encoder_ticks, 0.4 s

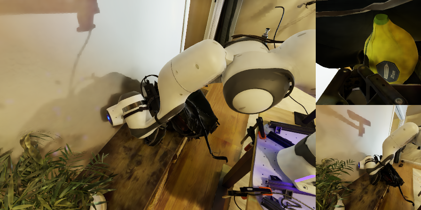R joints 12 67 1 -68 -54 80 4, 586 -107 190, -37 -89 -27, -66 46 -60, 67. Camera 369 430 782, 31 -58 -76, -88 -47 0
2180,2814,2054,1273,1433,2953,2093,67

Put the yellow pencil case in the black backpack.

2153,2798,2065,1228,1445,2999,2103,28
